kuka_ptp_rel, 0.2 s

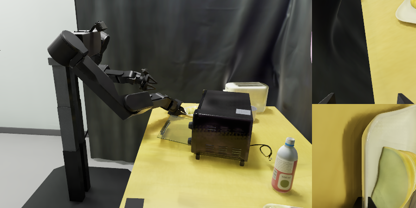R joints -42 -4 66 -59 41 26 22, 527 162 11, 67 48 -56, 46 33 83, 3. L joints -27 -38 0 124 4 13 -30, 329 335 131, 94 8 -34, -9 -88 -46, 49. Camera 504 -1269 589, -10 93 -34, 99 10 0

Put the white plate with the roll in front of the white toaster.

R: PTP_REL {A1 0.00, A2 0.24, A3 0.32, A4 -0.10, A5 0.23, A6 -0.78, A7 -0.60}
R: GRIP(21.7)
L: GRIP(49.9)
